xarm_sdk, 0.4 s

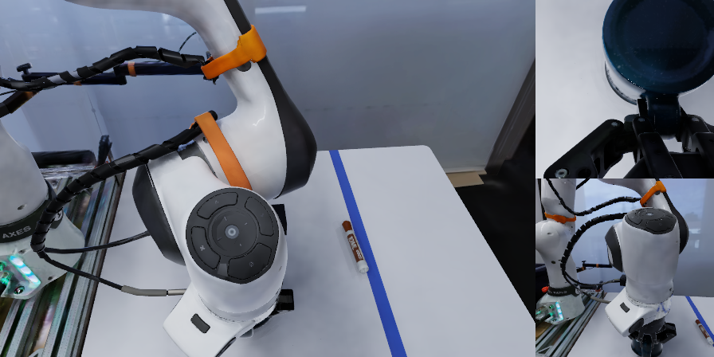R 352 -175 93, 0 33 -95, 100 -3 -1, 25. Camera 357 -480 650, 7 73 -68, 100 -10 0
arm.set_servo_cartesian([352.0, -174.7, 93.3, -179.2, -19.1, 88.0])
arm.set_gripper_position(244)

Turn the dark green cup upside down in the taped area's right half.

arm.set_servo_cartesian([343.5, -220.9, 65.1, -180.0, -30.0, 89.5])
arm.set_gripper_position(0)
